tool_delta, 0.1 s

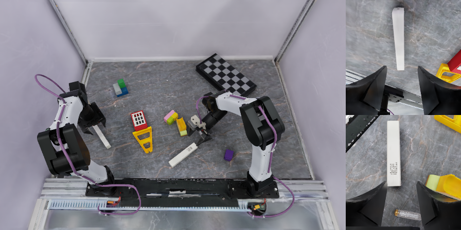R 71 895 372, -69 52 -50, -59 -1 81, 54. L -371 857 417, -9 99 12, 81 0 59, 56. Camera 953, -2 87 49, 100 3 0

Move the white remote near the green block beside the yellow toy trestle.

R497483511503511502501 L500500500500500500499
